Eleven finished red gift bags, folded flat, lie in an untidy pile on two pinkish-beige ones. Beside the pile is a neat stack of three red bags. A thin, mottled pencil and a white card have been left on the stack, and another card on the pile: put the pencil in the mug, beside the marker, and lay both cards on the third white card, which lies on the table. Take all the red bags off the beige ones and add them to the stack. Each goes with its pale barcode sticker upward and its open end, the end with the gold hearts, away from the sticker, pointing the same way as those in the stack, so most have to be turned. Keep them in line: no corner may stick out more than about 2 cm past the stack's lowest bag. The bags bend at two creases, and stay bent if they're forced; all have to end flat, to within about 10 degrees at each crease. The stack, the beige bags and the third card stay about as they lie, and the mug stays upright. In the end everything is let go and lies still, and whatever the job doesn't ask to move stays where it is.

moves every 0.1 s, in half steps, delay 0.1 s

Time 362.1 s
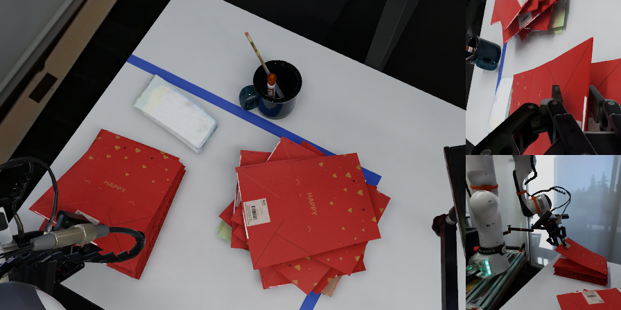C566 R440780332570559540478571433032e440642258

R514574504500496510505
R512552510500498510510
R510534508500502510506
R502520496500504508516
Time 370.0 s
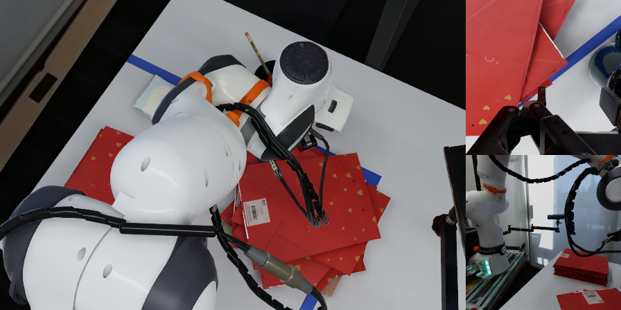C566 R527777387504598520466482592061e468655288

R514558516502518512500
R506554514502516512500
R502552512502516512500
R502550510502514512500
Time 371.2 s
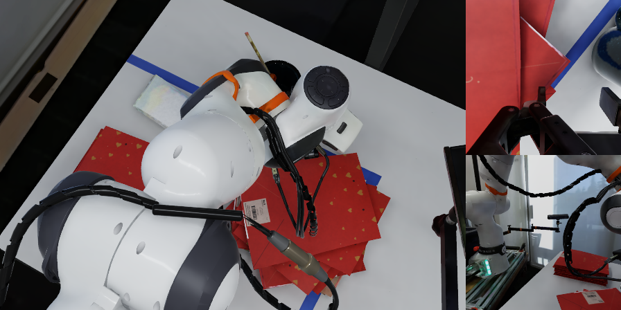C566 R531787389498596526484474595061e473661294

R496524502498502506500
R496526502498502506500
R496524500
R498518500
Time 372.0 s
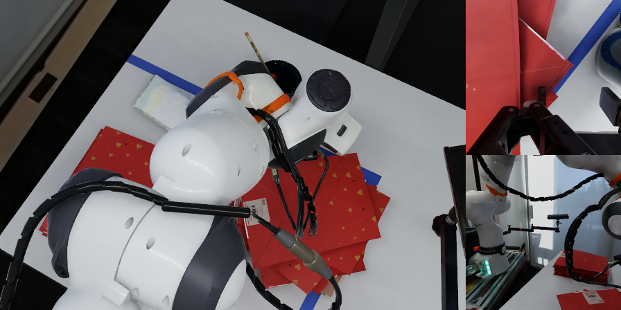C566 R531791390497596526486474595061e475663295

R496498496
R496498496
R498498496
R498498496
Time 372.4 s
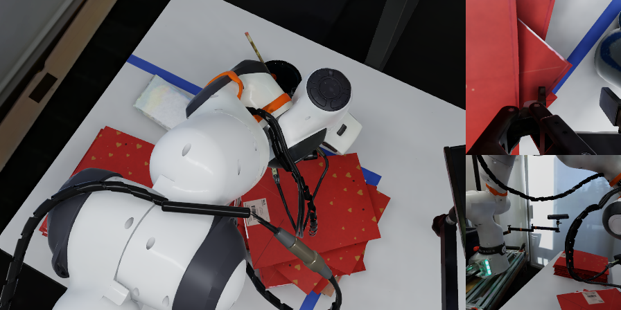C566 R530791390496597526486474595061e475663295

R498496496
R498496496
R498496496
R502490482
R503482466
R505482444
R504484424
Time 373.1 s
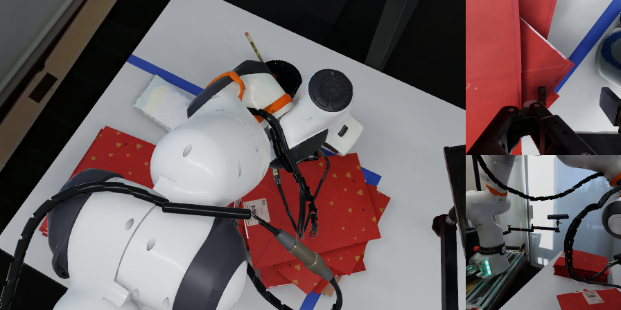C566 R531790388496597526487474596061e475662294

R504486412
R504488406
R504490406
R506490408
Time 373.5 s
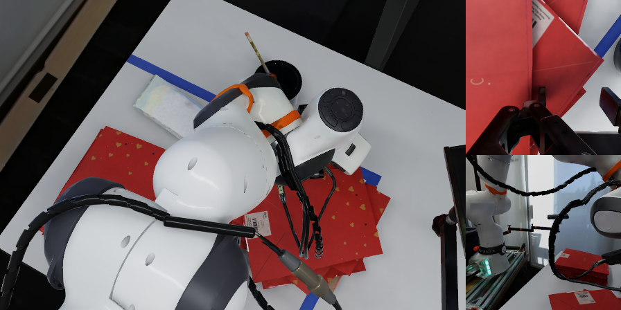C566 R533790379494597525488475596061e476659289

R504474420502498494500
R505458430502498494500
R500452424510496494500
R496452412518494496500
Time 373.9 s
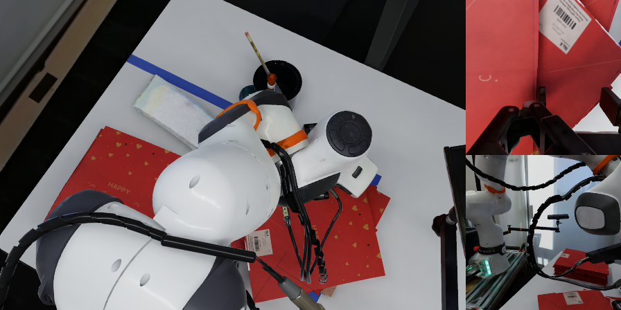C566 R534787368494597525488475596061e475654283

R496460406520494498500
R492470398524494498500
R488476396524494496500
R486482402522494496500
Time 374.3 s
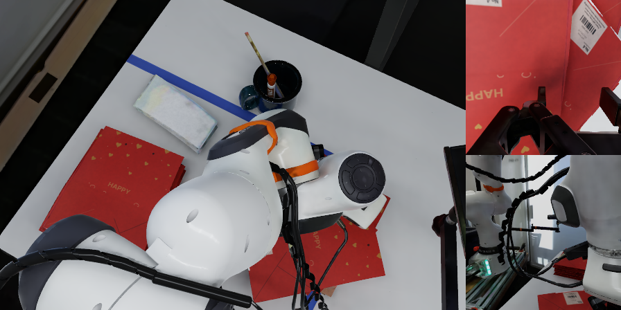C566 R534783357490593534487465593061e473649274

R484486398522496494500
R484488398522496496500
R482490402520496496500
R480492400522494498500
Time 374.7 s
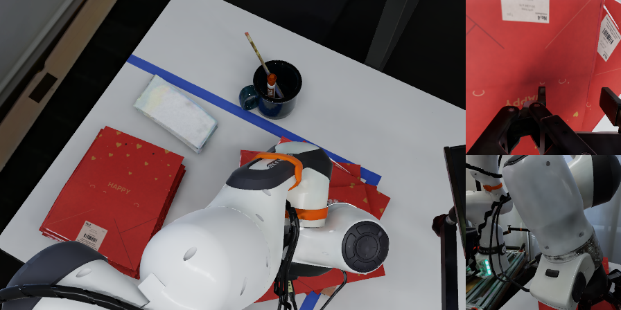C566 R532782344489589545486454588061e471645265

R478492398522494498500
R482492402522494498500
R482494400522494500500
R482496402522494500500
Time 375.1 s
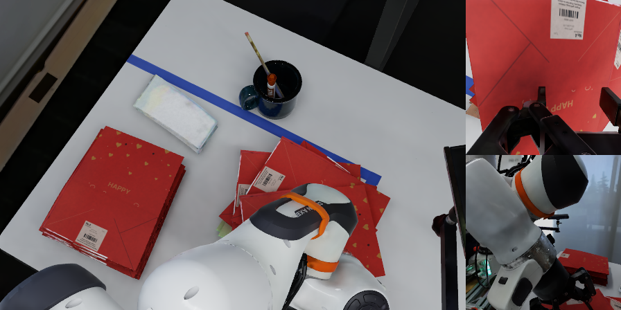C566 R530783331487583554485444582061e469643259

R484498408522496500500
R489496430516498498500
R491498442512498498500
R493500452510498496500
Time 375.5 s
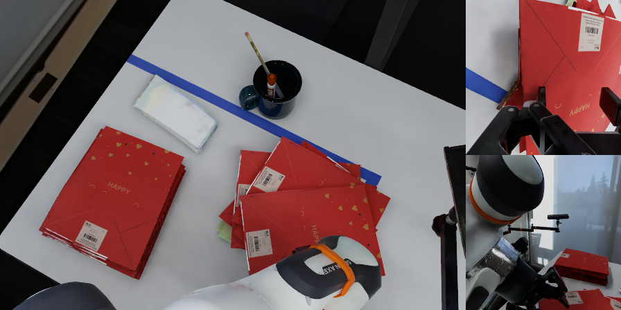C566 R528784319484577562485436575061e469642254

R495502454510498496500
R497502456508498496500
R499502458508500498500
R499502464506500498500
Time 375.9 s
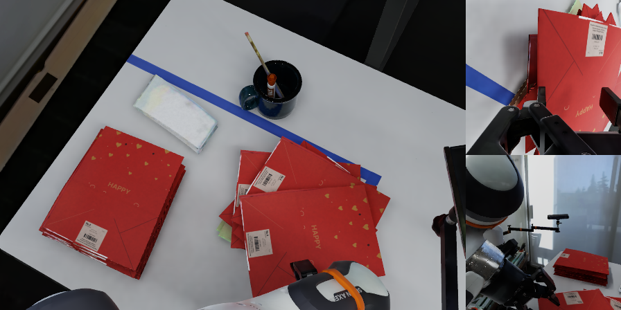C566 R527784314483573566484432571061e470642252

R499504466
R499506466502500498500
R499508466502500498500
R499508468
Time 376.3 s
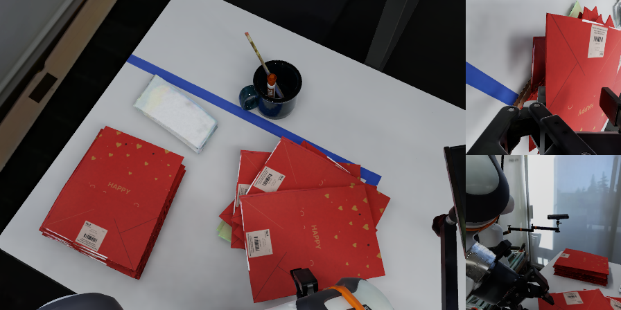C566 R527784311483571569484429569061e470642251

R501508472
R502508478
R500508482
R500508482
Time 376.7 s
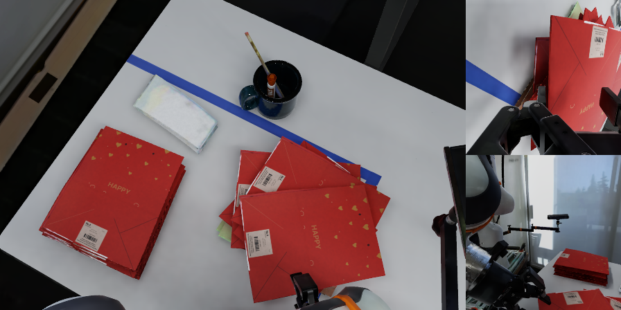C566 R527784310483570570484428568061e470642250

R500508482
R502508484
R502506486
R502504490
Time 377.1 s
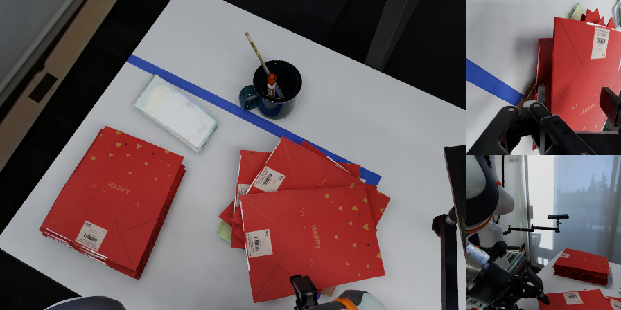C566 R526784309483570570484428568061e471642250

R502504494
R502504496
hold
hold
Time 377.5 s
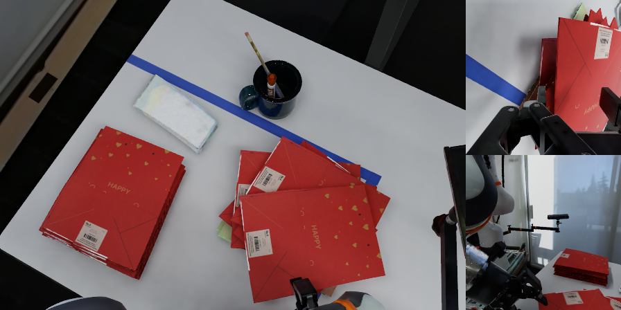C566 R527785308483570569484429568061e471642250

hold
hold
hold
R486518518500504500500
R473536535500508500500
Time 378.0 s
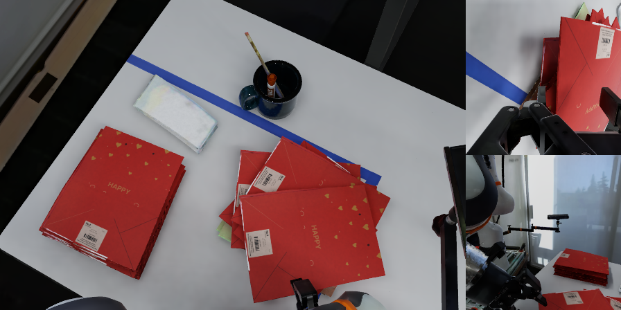C566 R527785307483571569483429569061e471642250

R473552551502508500500
R475562557
R489554544
R501540530
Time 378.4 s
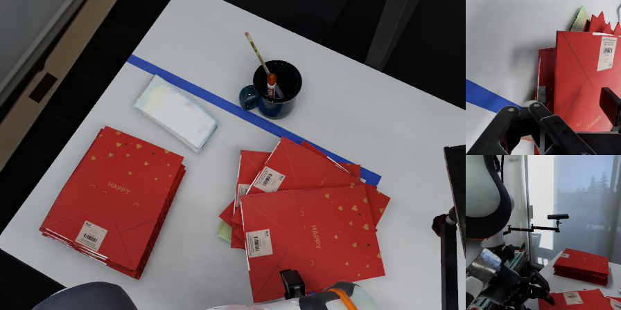C566 R522790313485570570485429569061e473643254

R512524520
R516512516
R516506514500504498460
R514504514502504498460
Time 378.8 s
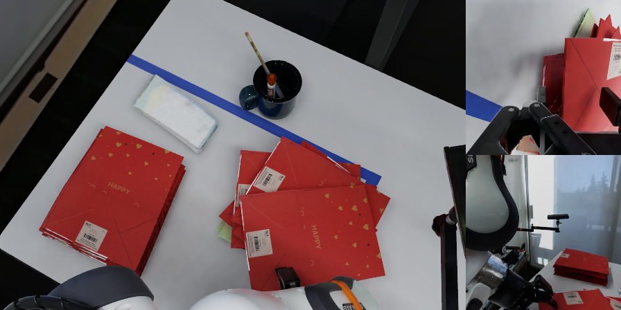C566 R521794315484571569486429569059e476645258

R510506512500502498460
R504506508500502498460
R502506502500500500462
R500508498498500500464
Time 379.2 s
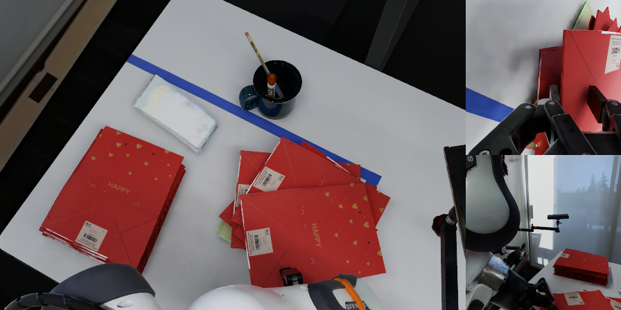C566 R523793317486570570486429568036e476645259

R498508496498500500464
R498508496498500500464
R498508496
R498506496
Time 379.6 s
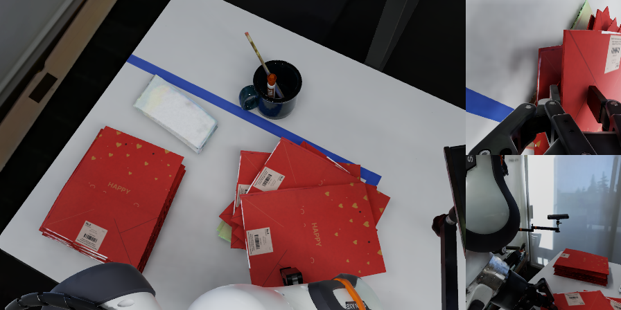C566 R523793317486570570485429568036e476645259

R498506496
R498506496
R500476490
R502446482
R500408490
R498372498
R490350514500502500466
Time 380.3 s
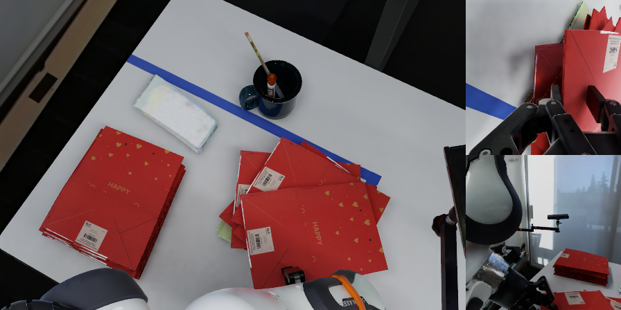C566 R524790317485571569485430569033e473644256

R481340528502504500469
R469346547504504500473
R461354557502502502477
R461368539502502502482
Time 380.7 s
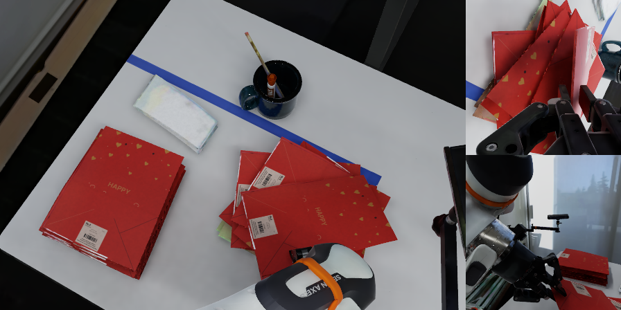C566 R525771323486571569485430569017e460640245

R466380515500500502486
R476414492500502500489
R480444482500502502491
R480466480500502502491
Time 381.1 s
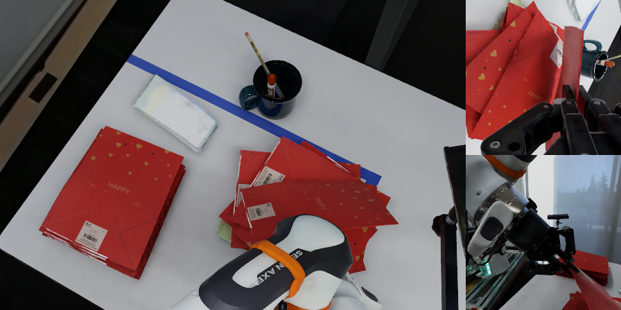C566 R523756329487571569485429569010e451640237

R480478480500500502491
R482480482
R484478482
R486476486
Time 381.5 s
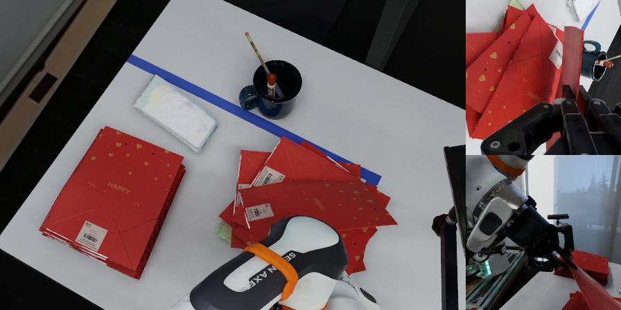C566 R522756328486571569485430570010e449640235

R488476490
R490478496
R492486500
R496494502
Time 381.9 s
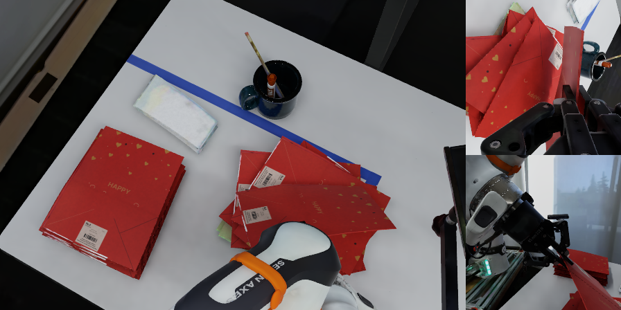C566 R521754326487571569486430570010e446640232

hold
R502504504
R504504504
R504504504
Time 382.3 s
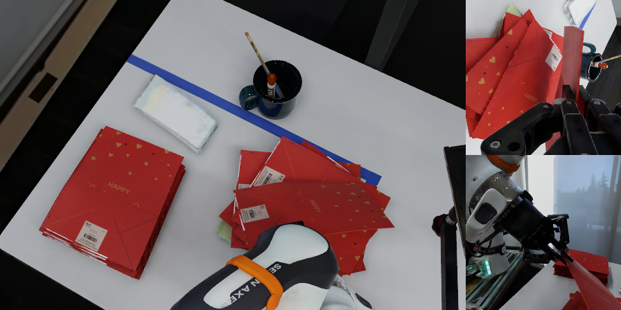C566 R520753326487570570485429569010e444640231

R506504502
R506504502
R506504502
R506504502
R506502504
R504500504
R504500502
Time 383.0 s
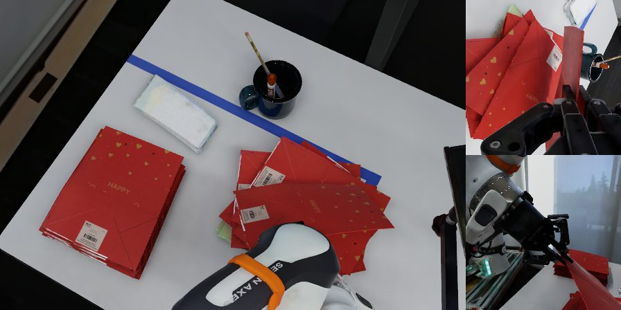C566 R520753326486571569486429569010e445640232

hold
hold
hold
hold
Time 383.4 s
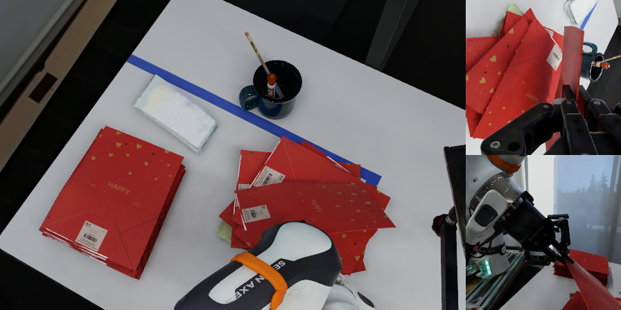C566 R521753326486571569486429569010e446640233

hold
R487476536500484500491
R475454573500468502491
R458450585500460502491
R444460585498462502491
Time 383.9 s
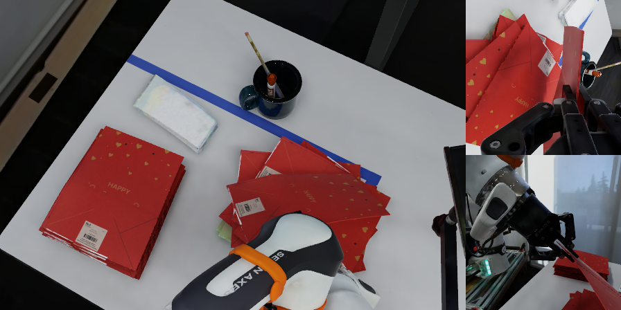C566 R517748333478570568477428566010e446640234

R431476573496466502491
R447490549496476502491
R441494539496476502491
R431494535496474502491
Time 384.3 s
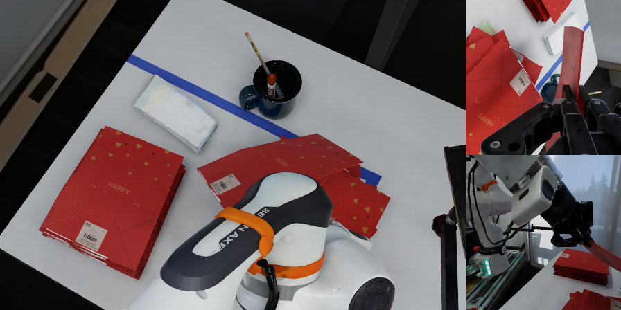C566 R509745341468570564468429562010e448640236

R419492538498470502491
R435494531498478502491
R433496529498476500491
R426500525498474500491
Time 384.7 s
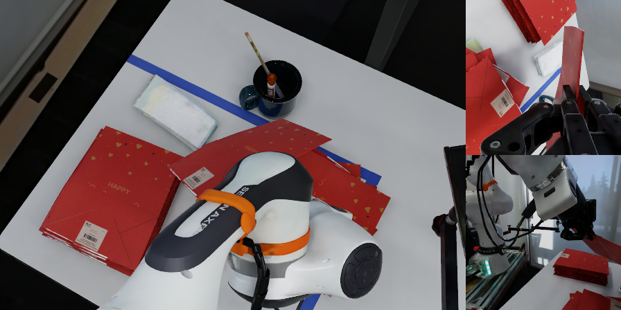C566 R499744345459570558461429558010e449640237

R413502528498470500491
R432502523498476500491
R428504521500474500491
R424506518500470500491
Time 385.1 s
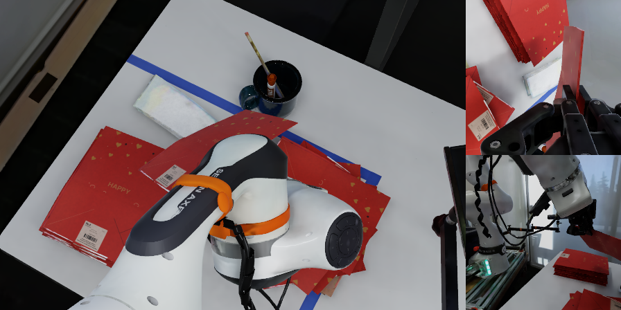C566 R487744349451570551454429554010e449640237

R412510518500466500491
R432508515500474498491
R428512513500472498491
R424514510502470498491
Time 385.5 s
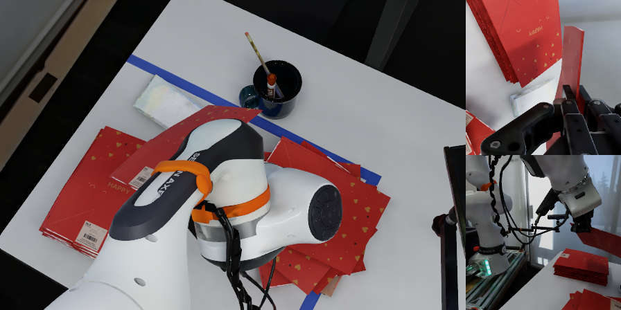C566 R476745350444570543448429548010e449639239

R412518508502466500491
R432516505502474500491
R430520499502472498491
R426526493502470498491
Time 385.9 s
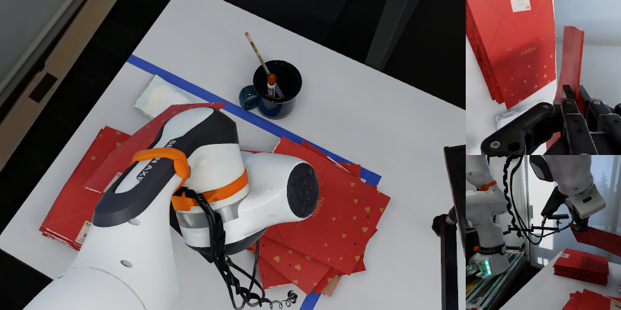C566 R465747351438570535442429540010e450639241

R416530490502466500491
R434526491500474500491
R438534479500472498491
R439542467502470498491
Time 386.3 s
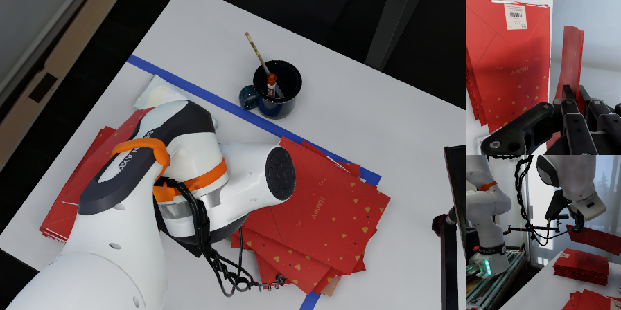C566 R454750350434570526437429532010e450639243

R447544461502472500491
R455544459502474500491
R475556468502482500491
R492566478502488498491
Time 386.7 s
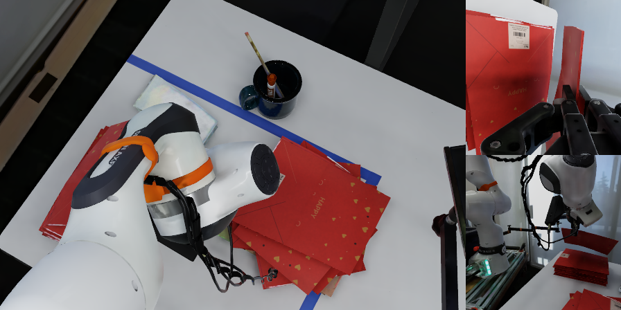C566 R447756345431570517434429524010e451639246

R518576482504492498491
R540584485504496496491
R544572489506498496491
R550576489506500496491
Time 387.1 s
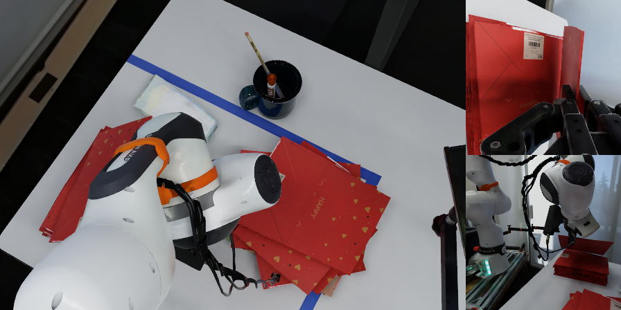C566 R448765342429569513433428521010e454640252

R552582491506500496490
R550582491504500492490
R544602491504504492515
R538618491504506490514
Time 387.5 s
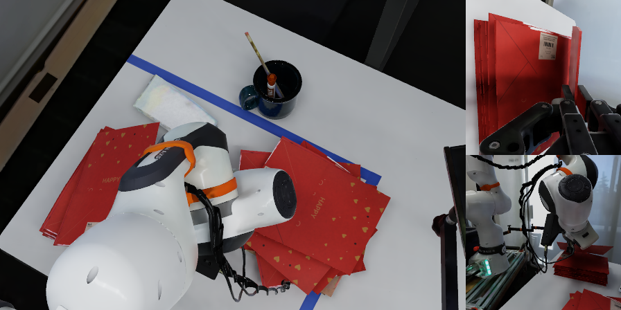C566 R453771340427567515435426518013e459641258

R516622494504512488519
R484608498504514492511
R474568503504512494510
R476536504504506492506
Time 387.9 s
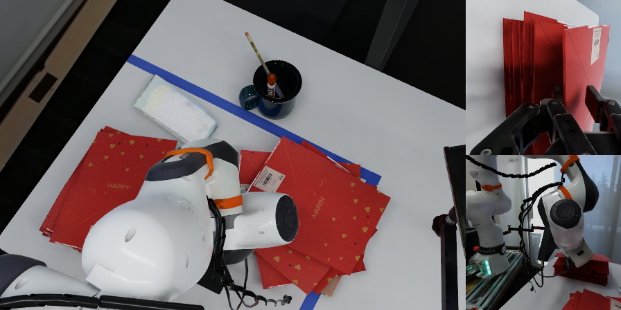C566 R455786339430569518435427521033e463644267

R490512502504504492518
R504502502504504492513
R520496496504504494522
R532490491504504494513
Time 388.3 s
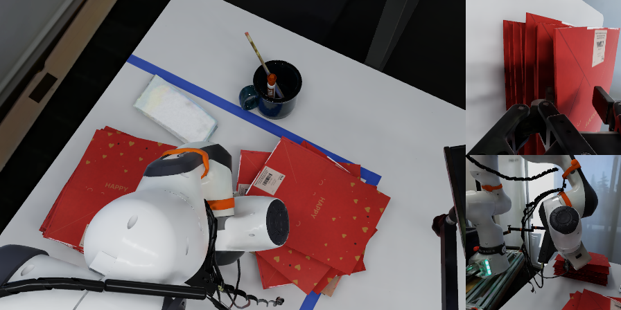C566 R453788339430569519434428521049e464645269

R544470487504504494510
R550450485504502494500
R542410485504502496500
R530378487
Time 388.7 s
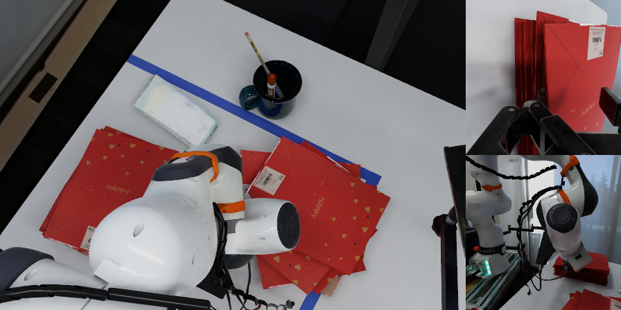C566 R459786338431570520433428521060e464644267

R516396490
R504426490
R496460488
R492486484
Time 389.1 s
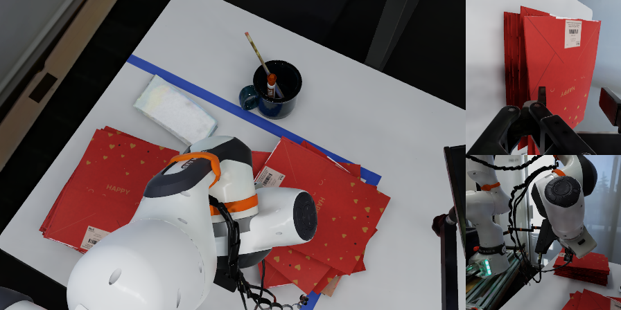C566 R463773339431570521433428520060e460641257

R492496484
R494496486
R496494490
R498492494
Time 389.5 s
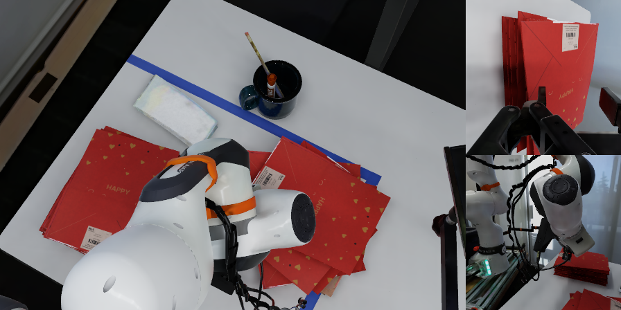C566 R462773337431570521433428521060e459641255

R500492498
R500496500
hold
hold
